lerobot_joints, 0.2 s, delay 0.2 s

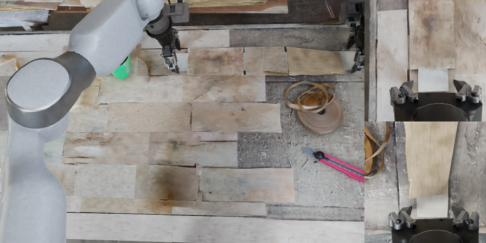R joints -155 -73 42 15 68 11 -73, 655 -436 7, 0 -10 -100, 100 -1 0, 83. L joints -22 -78 79 -35 -30 17 67, 662 88 9, 0 -19 -98, -100 1 0, 83. Camera 157 -2 857, 33 8 -94, 3 -100 -8
{"right_j1.pos": -155.1, "right_j2.pos": -72.9, "right_j3.pos": 42.3, "right_j4.pos": 14.6, "right_j5.pos": 68.1, "right_j6.pos": 11.3, "right_j7.pos": -72.7, "right_grip.pos": 92, "left_j1.pos": -22.5, "left_j2.pos": -77.7, "left_j3.pos": 78.6, "left_j4.pos": -34.6, "left_j5.pos": -29.6, "left_j6.pos": 16.7, "left_j7.pos": 66.8, "left_grip.pos": 92}

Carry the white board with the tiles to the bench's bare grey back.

{"right_j1.pos": -152.3, "right_j2.pos": -72.4, "right_j3.pos": 41.9, "right_j4.pos": 18.0, "right_j5.pos": 67.7, "right_j6.pos": 10.8, "right_j7.pos": -72.1, "right_grip.pos": 94, "left_j1.pos": -23.8, "left_j2.pos": -76.8, "left_j3.pos": 78.5, "left_j4.pos": -36.3, "left_j5.pos": -29.6, "left_j6.pos": 17.5, "left_j7.pos": 67.4, "left_grip.pos": 93}
